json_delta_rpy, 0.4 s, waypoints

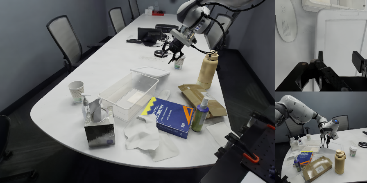R 755 -168 192, 28 44 -85, 87 26 42, 56. Camera 142 573 606, 63 -53 -57, -63 -77 2

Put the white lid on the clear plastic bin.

{"arm": {"position": {"x": 11.4, "y": 6.5, "z": -36.2}, "rotation": {"roll": 0.6, "pitch": 1.5, "yaw": -0.9}}}
